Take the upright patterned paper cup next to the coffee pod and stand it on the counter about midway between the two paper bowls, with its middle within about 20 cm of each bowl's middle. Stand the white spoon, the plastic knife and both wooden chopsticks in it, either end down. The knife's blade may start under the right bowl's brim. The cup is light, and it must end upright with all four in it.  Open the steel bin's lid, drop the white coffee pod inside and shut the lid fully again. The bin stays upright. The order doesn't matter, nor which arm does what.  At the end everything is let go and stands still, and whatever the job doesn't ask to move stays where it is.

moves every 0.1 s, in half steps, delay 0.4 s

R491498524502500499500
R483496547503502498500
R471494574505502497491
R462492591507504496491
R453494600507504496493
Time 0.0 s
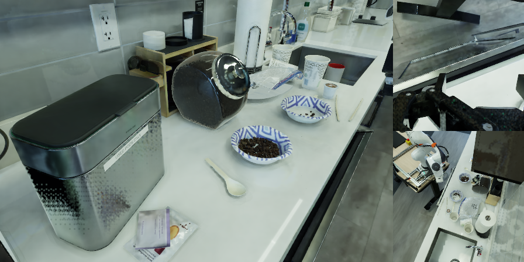C533 R608561382491595470418476448088e642449298

R461498577502504496500
R459498578502504496493
R458496584504506495494
R455494595505506497495
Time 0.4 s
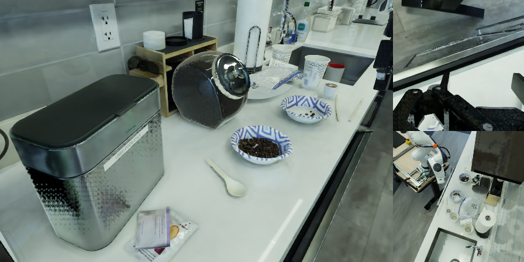C533 R605560393492596474418479447079e639448303

R462496575503506498500
R464496578503506498494
R465496584505506497494
R464494594507506496494
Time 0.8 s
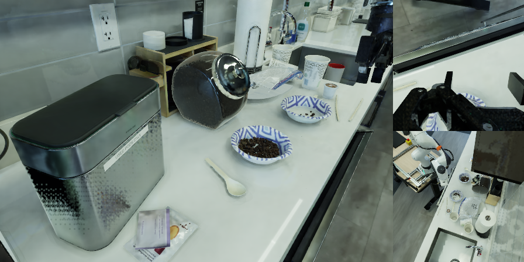C533 R601559404494597477417482447072e634449311

R469496575505506497500
R471496579503506498493
R473496587505506497493
R475494597505508497500
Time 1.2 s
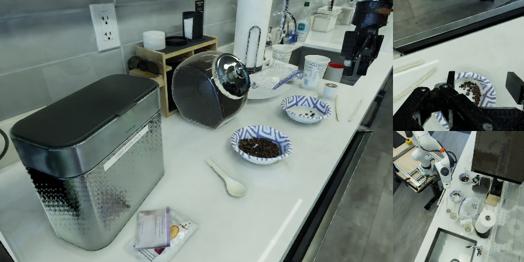C533 R598558414495598480416485447066e630450319

R480496578502506496500
R486498581502506496494
R493496585502508496494
R497492596502508496500
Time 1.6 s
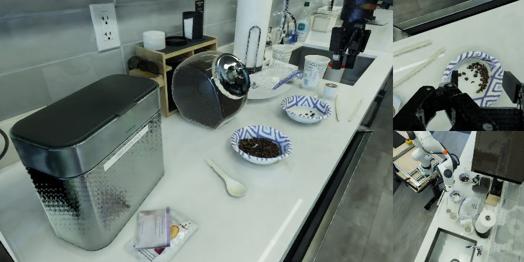C533 R595557426496599483415488448059e626453326

R499494574501506497500
R502494577501506497494
R505496582501506497494
R509492592501508497500
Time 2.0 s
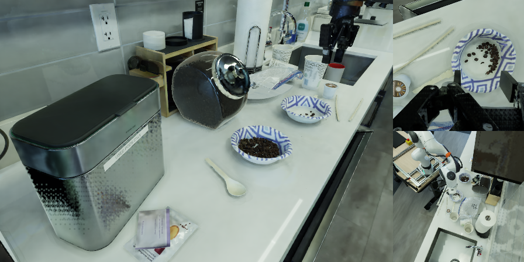C533 R594556438498599488414492449053e622456334

R507496572499506498500
R509496576499506498495
R510498582501506497495
R512494594502506496500
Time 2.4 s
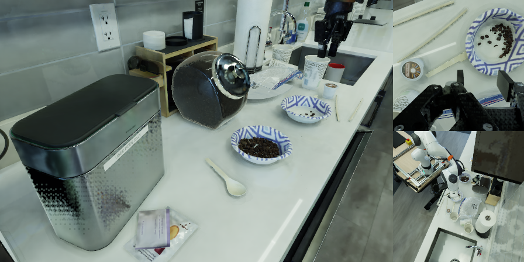C533 R595555449500600491413495450047e619460341

R509498573
R507500577501504497495
R505502582501504495495
R507502588504506495500
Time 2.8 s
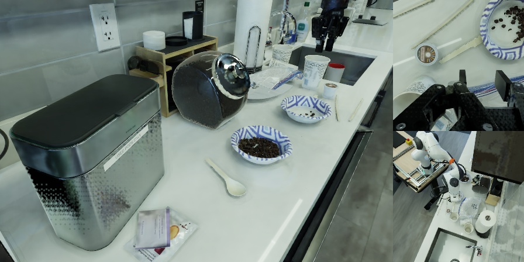C533 R597554460501600493412498452042e617465348

R506504575502506496500
R504510567504508495500
R499512558505508493500
R496512550507510492500
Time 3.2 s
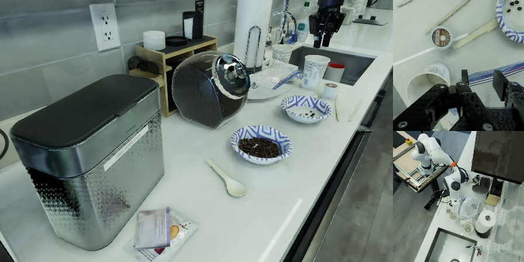C533 R599553471504600496411502454037e616472355

R495512544505508493500
R498510538505508493500
R503508533505506493500
R504508528505506493500
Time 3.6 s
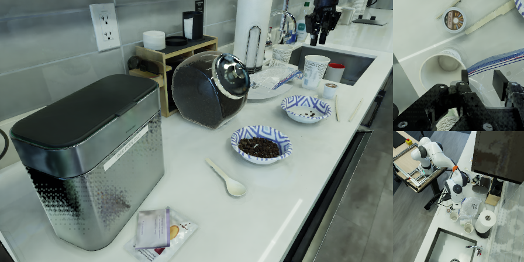C533 R599555480506600500410505456037e614478361

R504506528505506493500
R504506528506506490500
R505506525506506490500
R505506520505504493500
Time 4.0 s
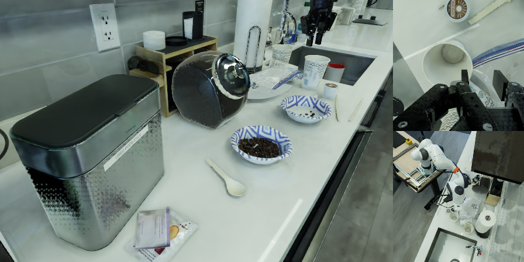C533 R598556484507600502409507458037e613482364

R503506514503504494500
R504504511501504495500
R503504510501502495500
R503504510501502495500
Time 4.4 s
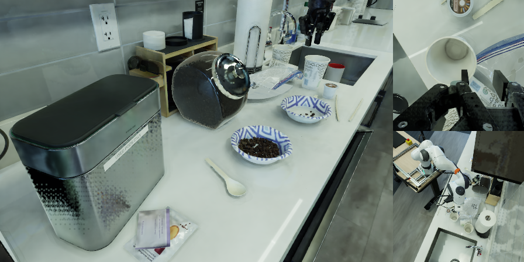C533 R598556486509600504409510460037e613484365

R503504505
hold
hold
hold
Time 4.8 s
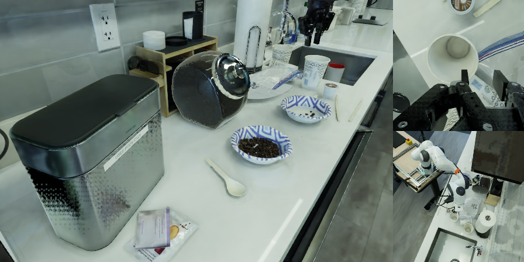C533 R599557488510599505409511460037e613485366

R502498496
R502498496
R501498495
R500498496
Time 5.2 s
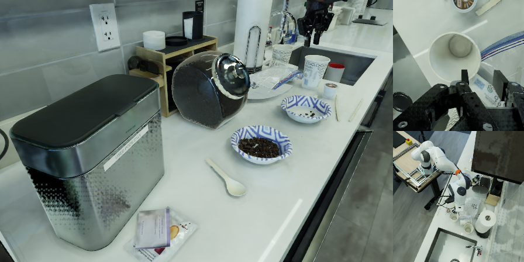C533 R599557488511599505409513461037e612486366

hold
hold
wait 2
R500514496
R499526494
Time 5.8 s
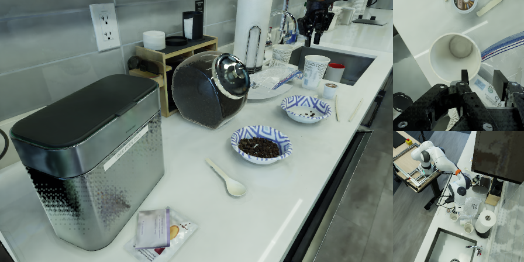C533 R599557488512599505409513461037e612486367

R497548490
R497566490
R497572495
R501570497
R503564501
R502558503
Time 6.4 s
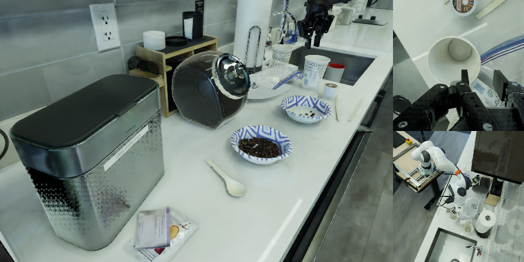C533 R599561487512599503409512461037e612487367

R500546504
R498538504
R498530504
R498526504
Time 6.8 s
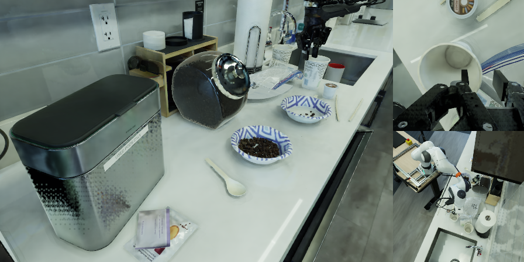C533 R600570486513599503409513461037e611487367

R495520503
R495516503
R493512504505500504463
R493510504505500504463
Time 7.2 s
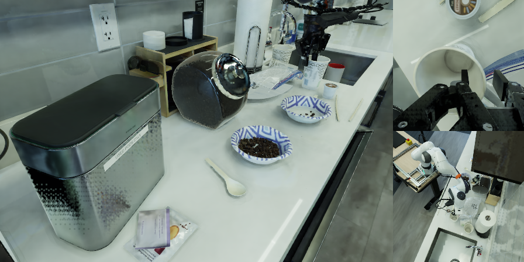C533 R601575486513599503409513461037e611488367

R492510502505500504466
R492510502505500504475
R493508499502500503485
R494502497500500504495
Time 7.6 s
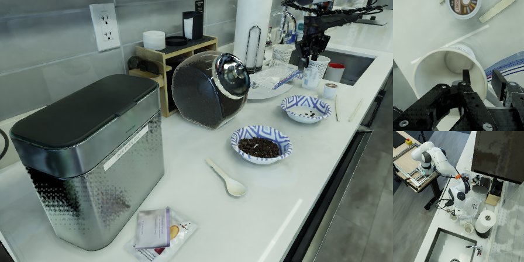C533 R601575487513599503409513461024e611488367

R495500496
R495500496
R495500496
R495500496
